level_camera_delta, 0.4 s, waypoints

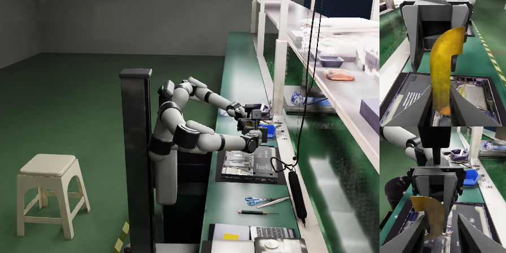R 283 652 1731, 3 13 99, 100 0 -3, 35. L 277 680 1757, -1 18 -98, -100 0 1, 18. Base. Camera 832, 0 34 94, 100 0 0

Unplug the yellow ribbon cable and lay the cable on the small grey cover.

R500499506500500500501 L500500500500500500495 B500500500
